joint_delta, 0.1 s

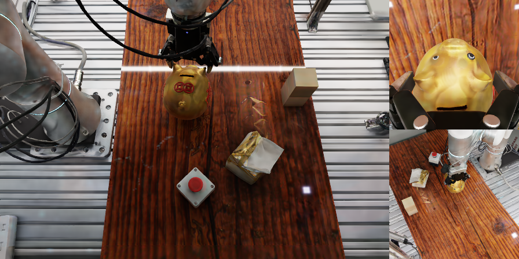R joints 22 1 13 146 0 55 -47, 341 107 122, 0 0 -100, 99 -14 0, 91. Camera 361 -312 725, -1 37 -93, 100 1 -1

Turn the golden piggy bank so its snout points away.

R469491469490498499673460
